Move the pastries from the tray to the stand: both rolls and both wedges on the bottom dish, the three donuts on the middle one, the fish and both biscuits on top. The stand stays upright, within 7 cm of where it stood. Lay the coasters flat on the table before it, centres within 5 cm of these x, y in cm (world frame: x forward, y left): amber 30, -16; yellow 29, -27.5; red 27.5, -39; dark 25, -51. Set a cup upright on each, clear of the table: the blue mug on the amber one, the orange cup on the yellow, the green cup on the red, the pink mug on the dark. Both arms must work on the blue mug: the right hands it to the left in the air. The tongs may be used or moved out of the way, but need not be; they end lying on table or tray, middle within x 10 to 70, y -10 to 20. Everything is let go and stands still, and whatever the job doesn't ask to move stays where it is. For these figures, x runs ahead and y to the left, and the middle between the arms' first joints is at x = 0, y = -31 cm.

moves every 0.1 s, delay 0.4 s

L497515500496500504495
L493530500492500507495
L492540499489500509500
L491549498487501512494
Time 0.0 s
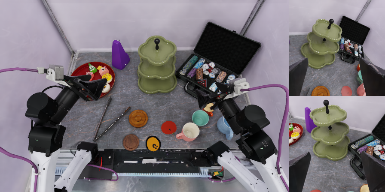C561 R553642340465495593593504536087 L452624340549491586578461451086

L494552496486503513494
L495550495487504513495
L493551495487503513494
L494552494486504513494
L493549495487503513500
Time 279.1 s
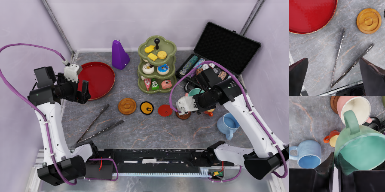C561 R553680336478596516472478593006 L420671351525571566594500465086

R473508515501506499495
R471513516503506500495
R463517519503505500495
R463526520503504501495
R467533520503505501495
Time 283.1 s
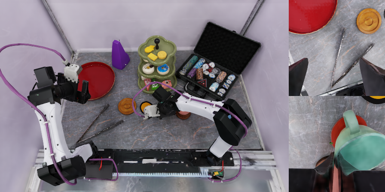C561 R523726347481597515476481595006 L420671351525571566594500465086

R502501499
R501501499
hold
R501501499499500500525
R501501499499500500525
R501501500499500500523
R499497501
R498495502
R498495502
R498495502
R499472502
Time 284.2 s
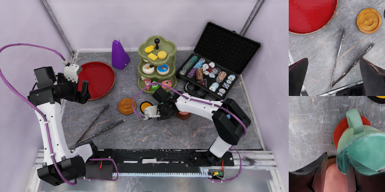C561 R523728347483597514476482595030 L420671351525571566594500465086

R501448502
R511430504500503503500
R523421504499507504500
R540435501495511504500
R548451497491513504500
R551474495489513505500
R549488495488513506500
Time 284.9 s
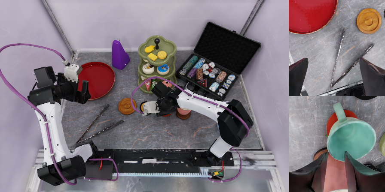C561 R523712351479596518480478595030 L420671351525571566594500465086

R542494496490511508500
R538499497492510509500
R536504498492510510500
R535508498492510510500
R536511499492511510500
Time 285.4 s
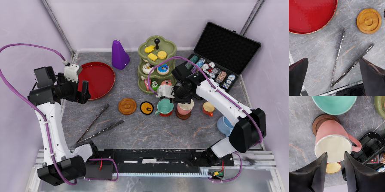C561 R541700354478596516501483599030 L420671351525571566594500465086

R535513499493510511500
R533515499493510511500
R533517501493510511500
R531518503493510511500
R528519504493509511500
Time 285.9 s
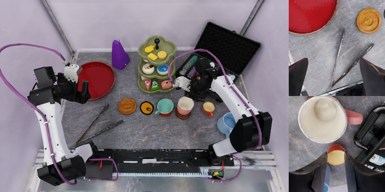C561 R560702357473595515524491597030 L420671351525571566594500465086

R518515502495506510500
R513511502496504509500
R509508503498503509500
R510508504498504509500
R510506504498504508500
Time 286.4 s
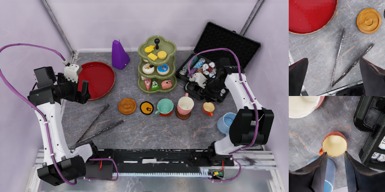C561 R575707359468594514541500591030 L420671351525571566594500465086

R507504505499503507500
R503501506500502507500
R502499506501501506500
R502499506501501506500
R503499505501502506500
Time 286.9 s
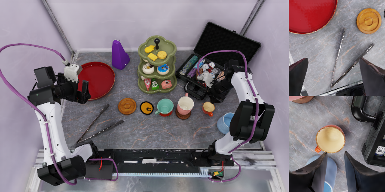C561 R582711359464593513549507587030 L420671351525571566594500465086

R503500506501502506500
R500499505501501505500
R497498505501500505500
R495497505502499505500
R495496505502499505500
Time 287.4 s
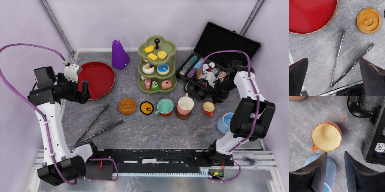C561 R585712360463592513552509585030 L420671351525571566594500465086

R495497504502499505500
R495497504502499504500
R496498503501499504500
R497498502
R498499501
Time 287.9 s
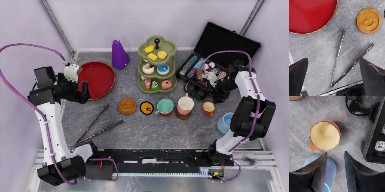C561 R586712360462592513552509585030 L420671351525571566594500465086

hold
R499500498
R500500498
R500500498
R500500498
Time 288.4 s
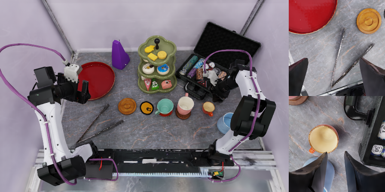C561 R585712362459590515551509585030 L420671351525571566594500465086

R500500498
R500500498
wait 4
R499515499
R497530499
R495540500
R495543503
R498535509
R498528510503501498500
R497520509503501498500
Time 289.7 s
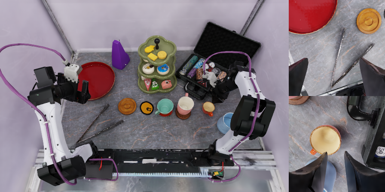C561 R584717359458590512551512585030 L420671351525571566594500465086

R497516507
R498512504
R498510502
R498508501
R498508500
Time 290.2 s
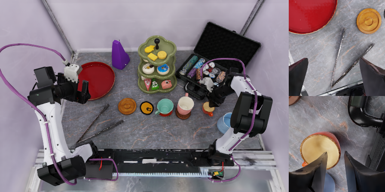C561 R583725361458590514551511585030 L420671351525571566594500465086

R498508499
R498508499
R498507498499500499470
R500504499499500499470
R501502500500500499480
